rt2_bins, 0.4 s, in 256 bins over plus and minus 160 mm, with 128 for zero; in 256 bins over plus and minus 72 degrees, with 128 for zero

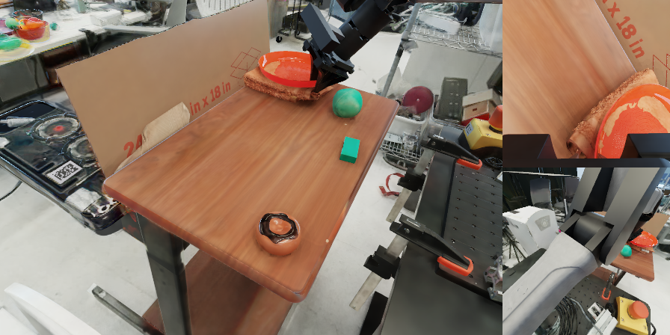R 615 -129 48, 54 18 -82, 77 -49 40, 21. Camera 382 508 351, 39 -66 -64, -82 -56 7

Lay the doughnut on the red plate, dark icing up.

0 105 170 151 138 118 122 168
